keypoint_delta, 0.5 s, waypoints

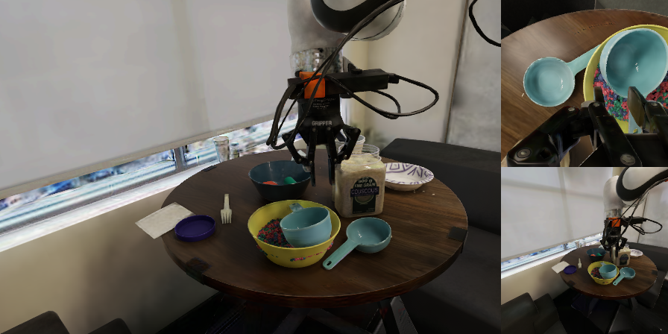R 111 231 512, 1 98 -20, -100 2 2, 31. Camera 386, -3 36 93, 100 8 0

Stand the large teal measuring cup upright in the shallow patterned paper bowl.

R496564472508499508517503506
